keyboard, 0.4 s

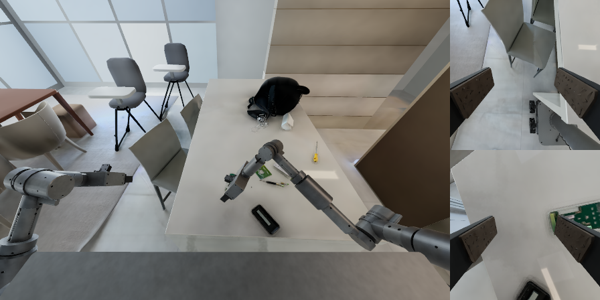R 10 639 365, -43 90 2, 42 18 89, 78. L -432 521 357, 1 83 56, 100 -2 1, 78. Base. Camera 718, 0 70 71, 100 0 0

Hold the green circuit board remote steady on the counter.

R> d1 f1 w21 i1 q11 l15
